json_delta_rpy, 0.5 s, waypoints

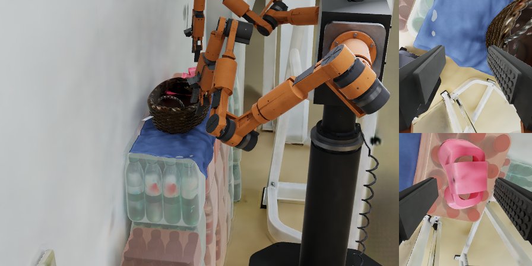R 542 -596 352, 9 -16 -98, 29 -94 18, 60. L 446 -26 402, 26 -28 -92, 44 -82 37, 47. Camera 154 1774 1264, 14 -87 -47, -99 -16 0

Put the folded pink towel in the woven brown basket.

{"right": {"position": {"x": 0.7, "y": -4.0, "z": -50.3}, "rotation": {"roll": 1.2, "pitch": -2.0, "yaw": 2.0}, "grip": 0.86}, "left": {"rotation": {"roll": -0.1, "pitch": 0.0, "yaw": 0.1}, "grip": 0.66}}
